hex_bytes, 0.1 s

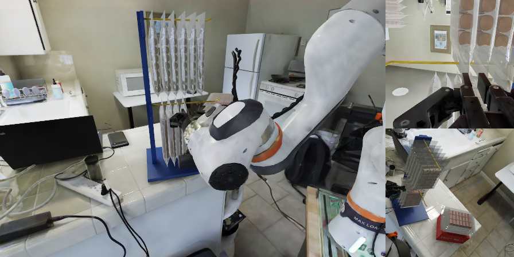R -21 213 585, -25 0 97, -97 0 -25, 16. Camera 466, 0 42 91, 100 0 0

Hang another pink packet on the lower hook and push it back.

8008037DD800800800CFD
